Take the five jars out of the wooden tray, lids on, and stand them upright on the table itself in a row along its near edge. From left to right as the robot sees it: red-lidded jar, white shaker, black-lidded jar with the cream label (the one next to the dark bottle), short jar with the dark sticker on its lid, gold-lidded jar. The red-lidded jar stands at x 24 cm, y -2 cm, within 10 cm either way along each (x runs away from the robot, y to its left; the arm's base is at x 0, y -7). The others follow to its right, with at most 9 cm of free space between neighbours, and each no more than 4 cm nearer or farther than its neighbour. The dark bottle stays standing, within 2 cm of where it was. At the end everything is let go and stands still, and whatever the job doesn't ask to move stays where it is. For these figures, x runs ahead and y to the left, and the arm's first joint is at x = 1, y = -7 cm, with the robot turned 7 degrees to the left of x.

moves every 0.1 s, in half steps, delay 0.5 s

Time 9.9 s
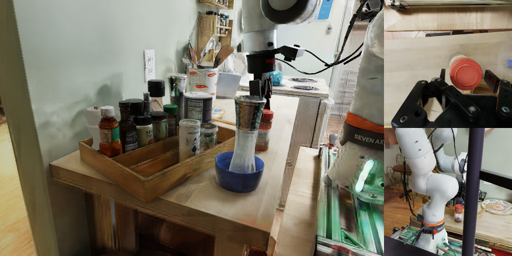C520 R554550420515599492450500413073e625415371

R340458394492496496492
R333478386489496493500
R331492386489498489500
R327500388489498489500
R338514398490498490500
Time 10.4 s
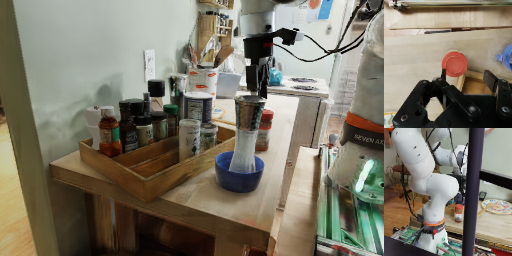C520 R544538414512599496451503413061e628416368

R351528406490498490500
R393546434488500491500
R430558455489500493500
R460550475489502493500
R477536480491502495500
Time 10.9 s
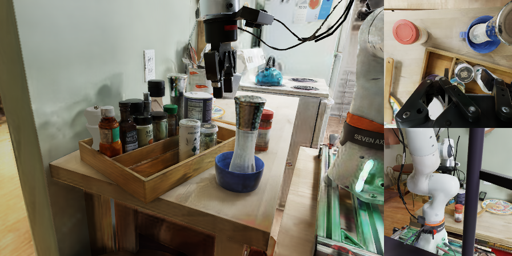C520 R516532395512599497453503412062e614413374

R481520482492502496500
R484512482492502499500
R485510484492502499500
R487512483493502498500
R489512486493500498500
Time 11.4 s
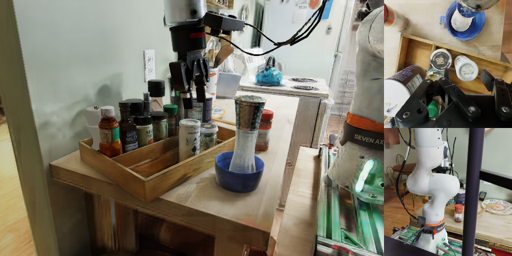C520 R505538389515599496454503411062e598411378

R491510489
R494508492
R498504497
hold
hold
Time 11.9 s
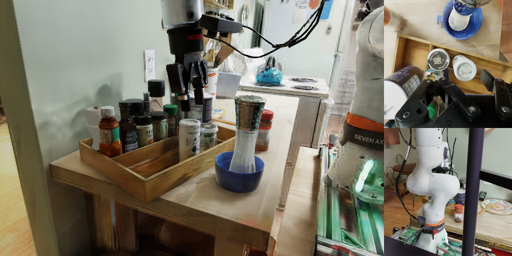C520 R503539388515599493453501412062e596412379

R502496503
R502496503
R502496503
R504496502
R504496502
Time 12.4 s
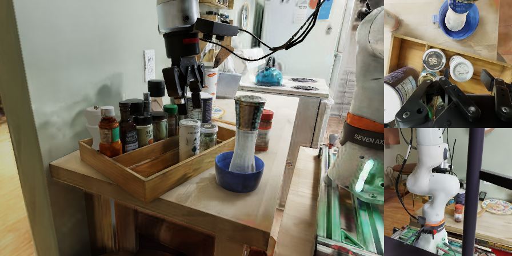C520 R502540387516598492453500412062e593412380

R503496500
R503496500
R504498499
R504500499
R504500499
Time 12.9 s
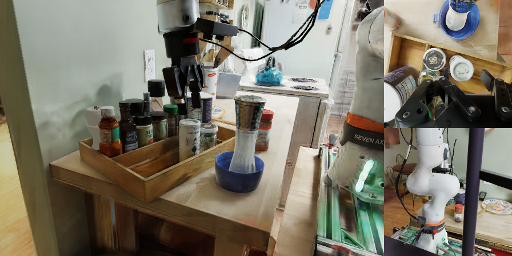C520 R502540387516598492454500411062e593412380

R504502499
R504502499
R506518501
R506532501
R503548500
R497560500
R493560501
R493554501
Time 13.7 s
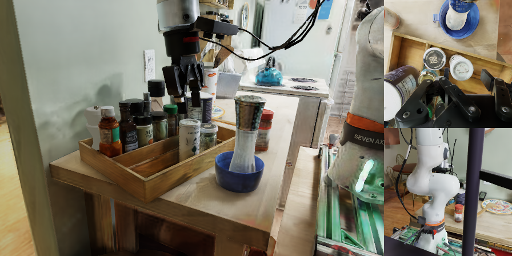C520 R502540387516598492454500411062e593412380

R490538500
R490524500
R488514501
R488508501
R488508501
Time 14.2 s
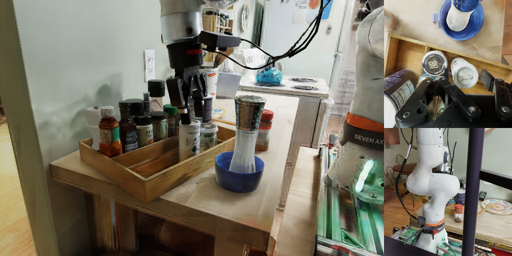C520 R504548387516598492453500412062e591412380

R491508502
R493506501
R494504499
R494500499
R496498501
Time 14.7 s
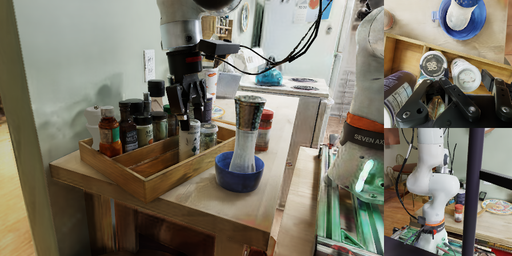C520 R504549387516598492453500412062e588413381

hold
hold
hold
R503500500502500499460
R503500500502500499460
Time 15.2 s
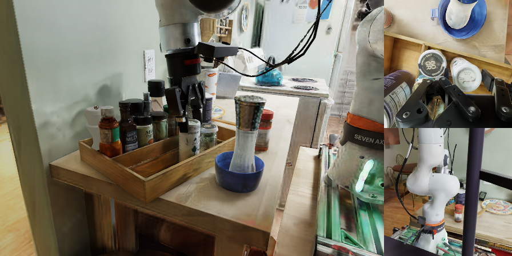C520 R503550387516598492453500412062e587413381

R503500500502500499460
R502500503502500499460
R502500503502500499460
R502500503502502499460
R502500503500502500460
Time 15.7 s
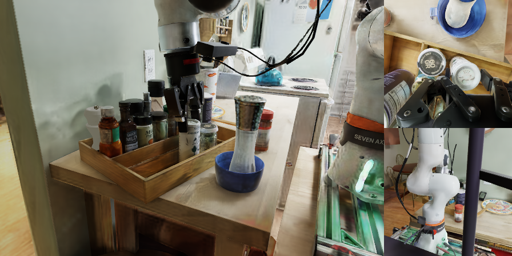C520 R502550387515598492454500411049e587413381

hold
hold
hold
hold
hold
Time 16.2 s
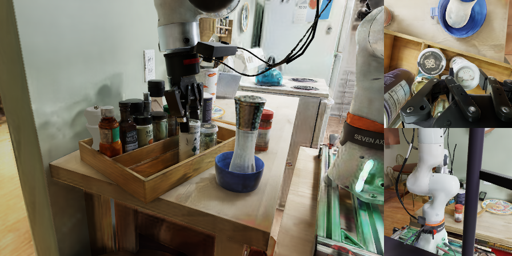C520 R502550387515598492454500411046e587413381

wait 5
R505488496
R508476497
R510456497
R510436497
R508410497
R506394498
R505370496
R506354495
R525342513
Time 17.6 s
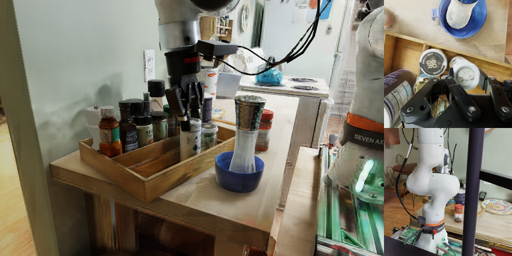C520 R503548387516598492453501412046e590413381

R543338530
R571372562
R591406589
R614430604498494501490
R628442606498494501490
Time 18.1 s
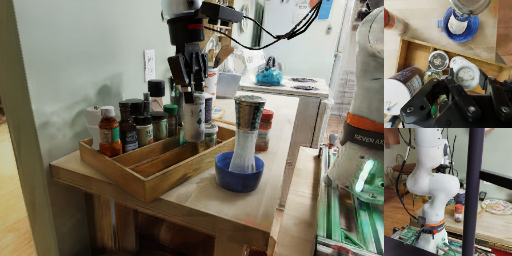C520 R505528388517598493453502412046e603412377

R633438600498492504490
R632430595499492506490
R629432595499492506490
R629438598499492506490
R625470603499492506490
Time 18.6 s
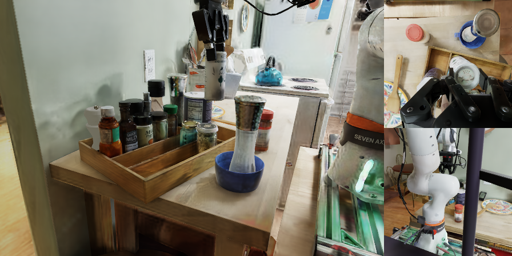C520 R521510404518598492451502413046e620414373

R620500607499492506490
R603554597498492504490
R586594588498492504490
R552634564499492506490
R530660545501490504490
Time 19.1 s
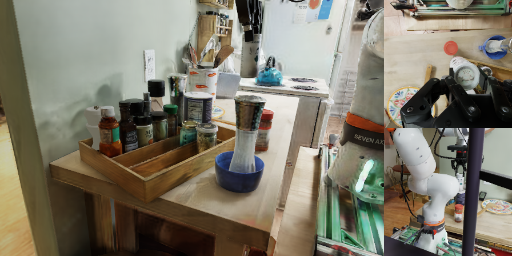C520 R546499425518598492450502413046e634418368

R509672521501490504490
R497674510501490504490
R493652501500492503490
R496628498501494502490
R496596501502494503490
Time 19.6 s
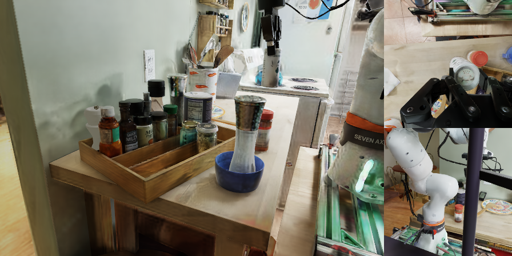C520 R563515440517598491450501413046e636419367

R495572504502496503490
R495548506504496505490
R495534506504496505490
R493522508504498505490
R495516506504498505490
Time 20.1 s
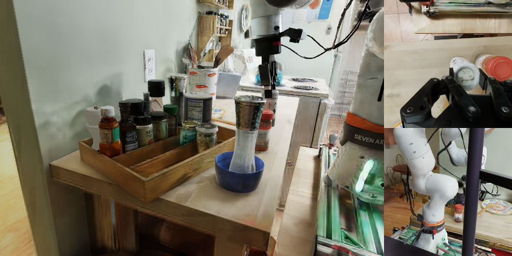C520 R564544438517598491452500412046e626415374

R495510509504498505490
R493504511504498505490
R494500512504498505490
R493500513504498505490
R493500513504498505490
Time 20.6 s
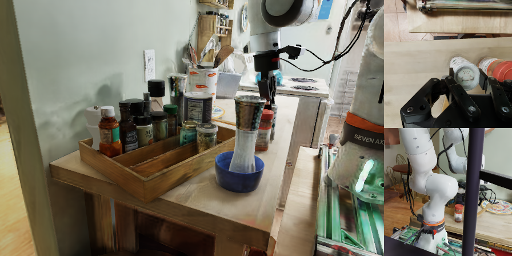C520 R564551437518598491453500412046e620413378

R493500513504498505490
R495500509
R496500505
hold
hold
hold
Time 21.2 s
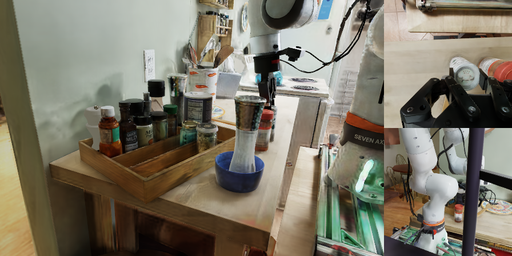C520 R564552438517598492453501412046e620413379

hold
hold
hold
hold
hold
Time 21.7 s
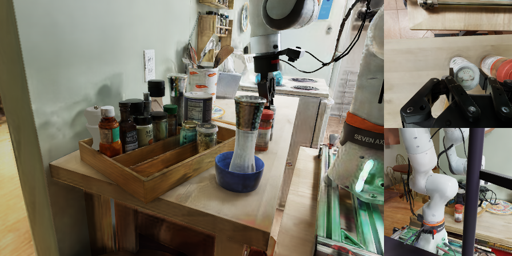C520 R564552439516598492453501412046e620413379

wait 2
R499500498500500500516
R499500498500500500516
R499500498500500500516
R499498498500500500509
R502480496
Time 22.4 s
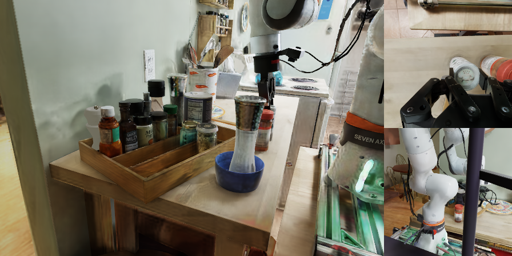C520 R564552439516598492453501411046e620413379

R505460494
R491420482500510500500
R477382470501516502500
R423382456504538502500
R376398444507554502500
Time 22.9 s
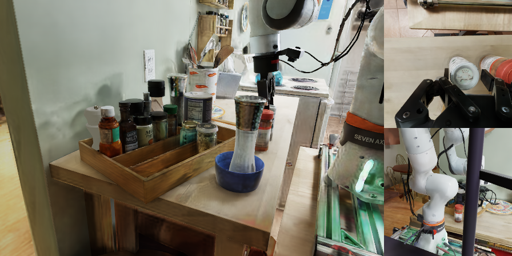C520 R563552438516598493454501411062e622414377

R345432430507566502500
R333460425504572499500
R329482423502574496500
R322496428504576495500
R318506431505576496500
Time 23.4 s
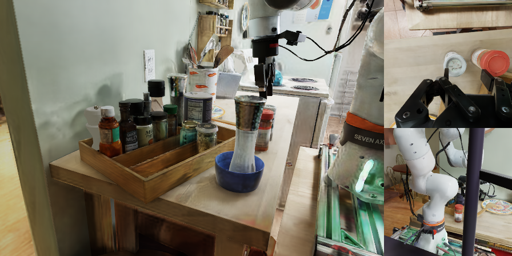C520 R555537435511599493443501418062e627415373

R314514429503578498500
R313516425502578499500
R312516423502578499500
R312514421503576500500
R312514418501576502500
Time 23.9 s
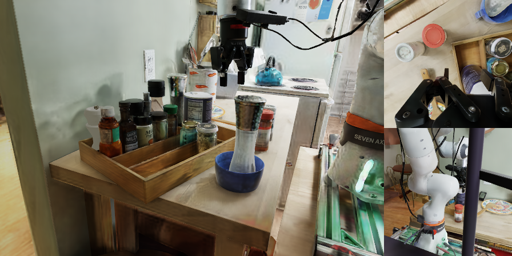C520 R524530421505600495413502451062e618413375

R327522424500570500500
R346530435502562499500
R390546456500544497500
R430558471499528496500
R462550484496516495500
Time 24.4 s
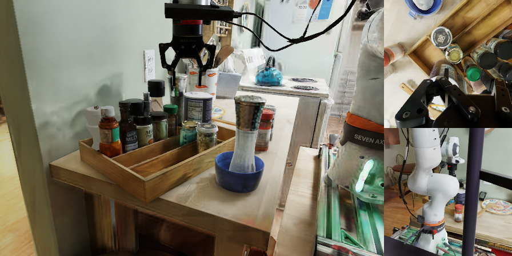C520 R492529408500600499400500496062e597412380

R479536489496508495500
R486522488498506497500
R489514489
R491514489
R493514488
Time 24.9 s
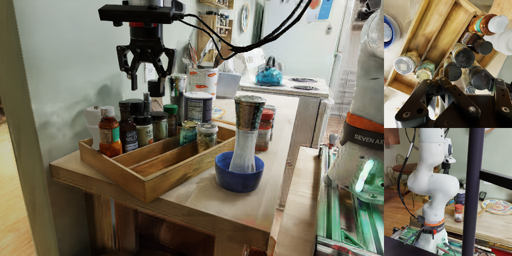C520 R474534401499600501402499521062e582414384

R494514489
R494512492
R496508498
R498502501
hold
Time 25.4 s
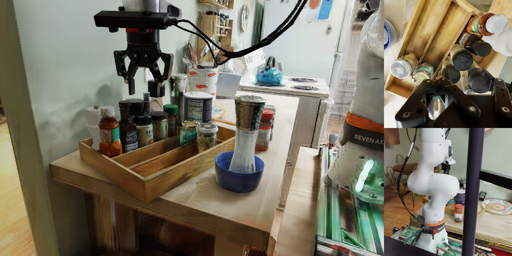C520 R473535401499600500403499523062e579415385

R502496503
R503496500
R504498499
R504498499
R504498499
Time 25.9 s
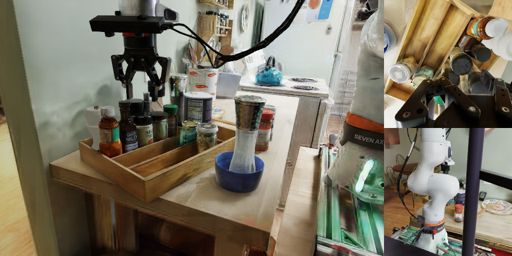C520 R472537400500600500403500524062e577416386

R504498499
R504498499
R504498499
R502512499500506500500
R500528497500512500500
R500548497500510500500
R499566496500506500500
R498572497
R495572496
R495556496
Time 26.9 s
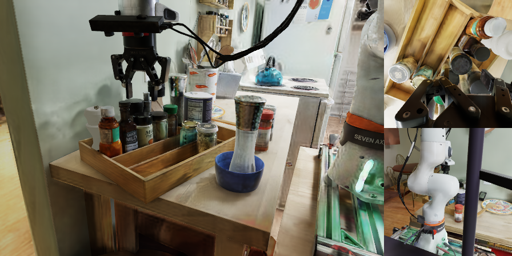C520 R472537400500600500403500526062e576416386

R493542498
R493526498
R494516499
R494510499
R496510498
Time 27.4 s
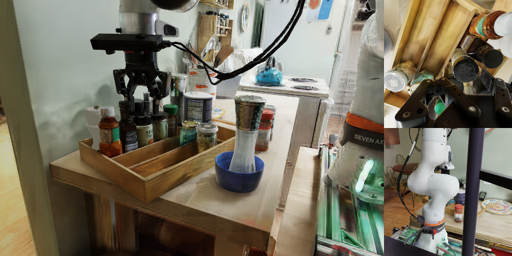C520 R473547400502600500404502528062e572418388

R499510498
R500508500
R500504500
hold
hold
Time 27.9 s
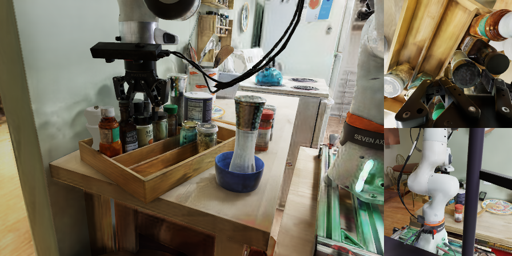C520 R472550399501600500404501528062e570419388

R500500500500500500460
R500500500500500500460
R500500500500500500460
R500500500500500500460
R500500500500500500460
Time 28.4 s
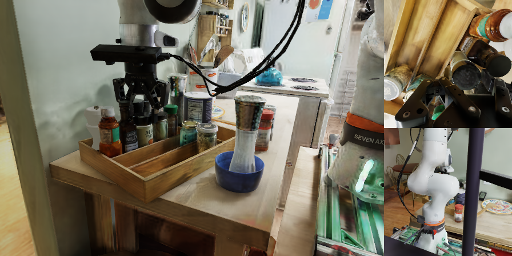C520 R472551399500600500404500529062e570419389

R500500500500500500460
R504486499
R507474499
R507454499
R509434498
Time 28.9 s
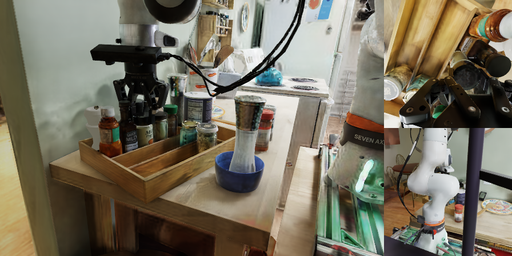C520 R472551399500600500404500529049e570419388

R513408497
R519390495
R524364489
R528346481
R536326477495498496490
R542312475495496496490
R571334500493496498490
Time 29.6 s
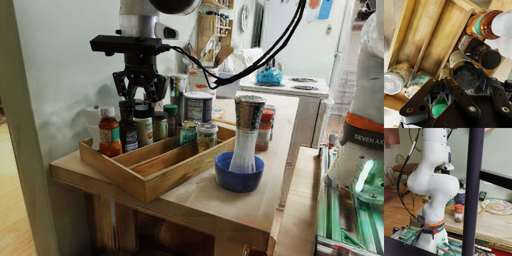C520 R472543400499600502404499529049e575417386

R595362525493496498490
R624410556493496498490
R643446574493494498490
R661468580493494498490
R670472579492494499490
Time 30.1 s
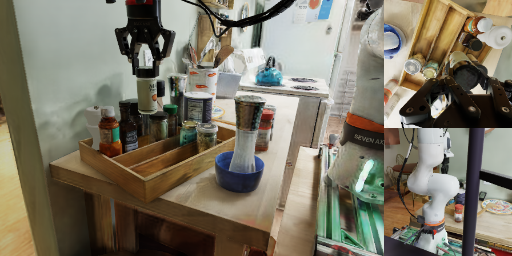C520 R478513400500600503405499531049e592413380

R670468576493494501490
R670462573494494502490
R668458573497494502490
R667456575498494501490
R664460578498494501490
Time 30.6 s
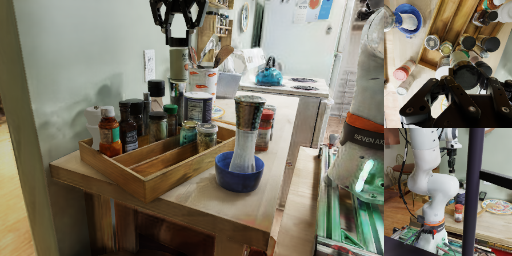C520 R499504415502600502405501531049e610412375

R664462581498492501490
R661472583498492501490
R659480584500492500490
R655500582500494500490
R651518583500494500490
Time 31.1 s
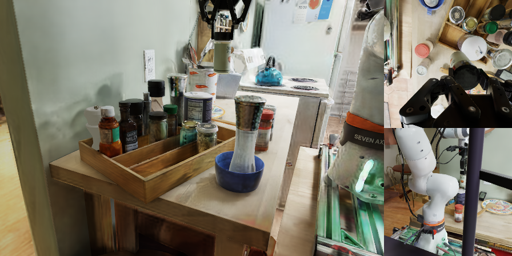C520 R528499433501600500405501532049e627416368

R629560575500494500490
R605594568500492500490
R568630549501492502490
R543654533501492502490
R522664516500494500490
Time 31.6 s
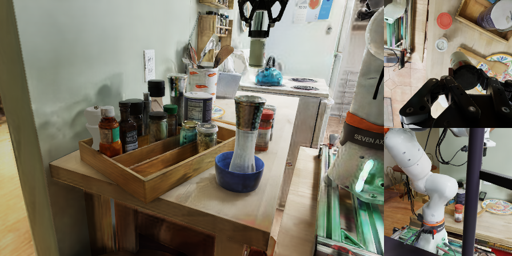C520 R559500453501600500405501532049e635420362

R512668506
R510646500
R512626499
R513592500
R512566503
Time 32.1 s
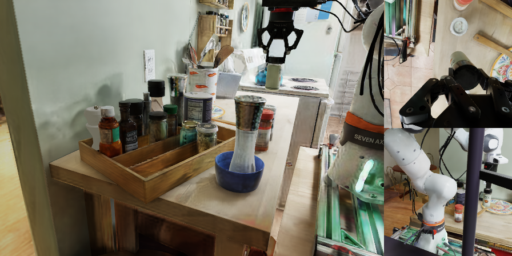C520 R570523460499600499405500531049e633419365

R511542507
R510528510
R509516511
R509510508
R507502509
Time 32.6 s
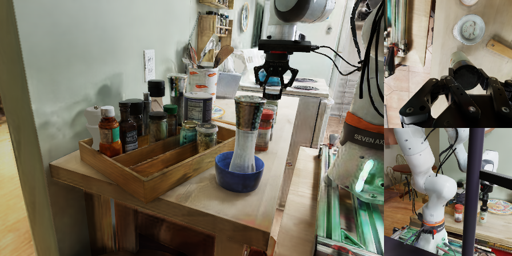C520 R570548456500600498405501531049e623414375

R507498509
R507498509
R507498509
R509498508
R508498507
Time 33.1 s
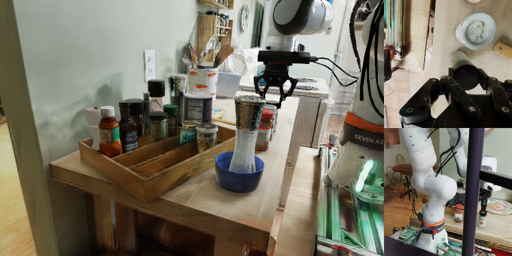C520 R571553456501600499405501531049e618413379

R506498505
R505498504
hold
hold
hold
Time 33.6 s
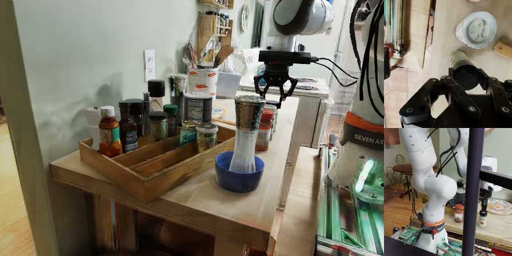C520 R571553456500600499404500529049e618413379

hold
hold
R498498501502500499524
R498500501502500499524
R497498500500500500524
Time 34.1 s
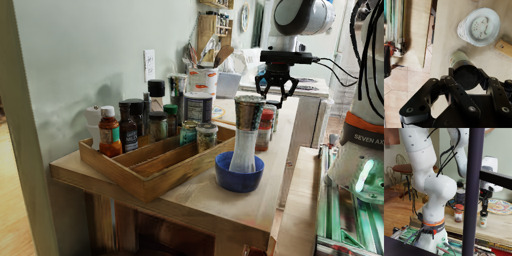C520 R572553457500600499404500529049e618413379

R497498500500500500516
R499480496500502500507
R499464493
R485430474500494500500
R472402451500486500500
R433412423498470501500
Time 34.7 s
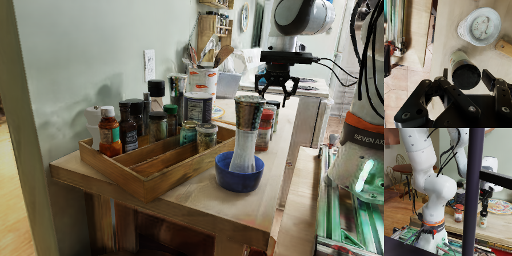C520 R572553457500600500404501528073e619413378

R402432399500460503500
R378462375497450502500
R370488358494446502500
R372500351493444501500
R378506352492444499500
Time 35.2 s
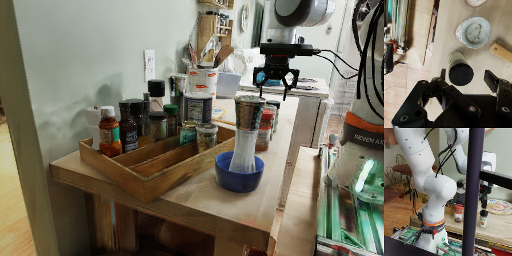C520 R568543454502600501402501521072e624414373

R377506355492444499500
R377508358492442499500
R372510364492442499500
R368510369493442498500
R379520386493448498500
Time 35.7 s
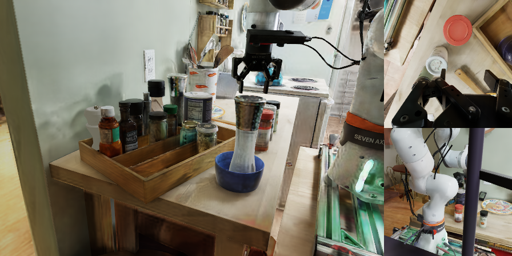C520 R544539432500600503401501487072e630416371

R390530401495456496500
R425542432495470496500
R453550458494484495500
R474540477492492496500
R483524485493496498500
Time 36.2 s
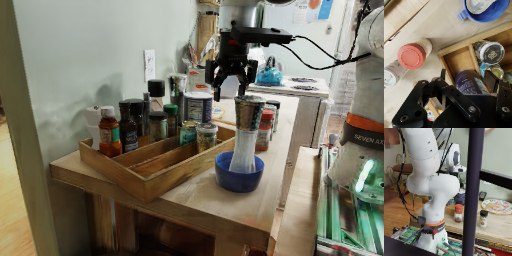C520 R523539408499600503412501452072e623414378

R487510487494498499500
R489502486
R492502486
R492502486
R493502488
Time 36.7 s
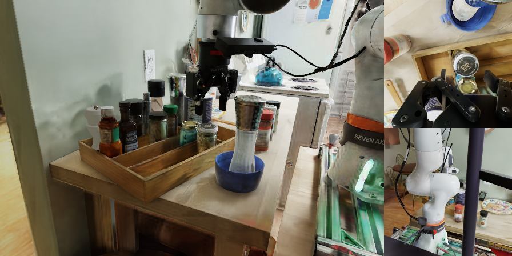C520 R514546401501600503419502441072e610412381

R494502489
R496502495
hold
hold
hold
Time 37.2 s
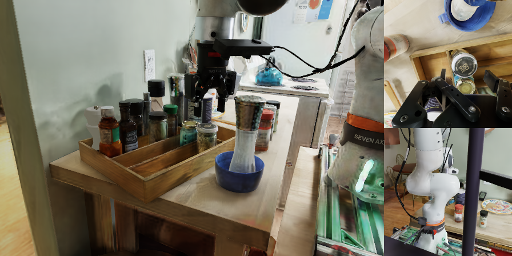C520 R513546400500600501419501441072e608411381

hold
hold
hold
hold
R500516500
